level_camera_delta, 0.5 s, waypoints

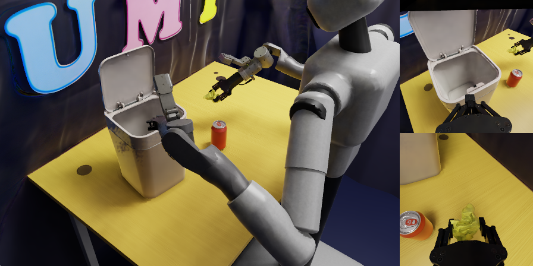R 59 786 1241, -79 57 -21, -32 -10 94, 47. L -115 582 800, -29 40 87, 95 -1 32, 0. Camera 956, 0 62 78, 100 0 0

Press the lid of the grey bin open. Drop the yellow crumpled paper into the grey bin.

R441388417510488518475 L491495503501500502500
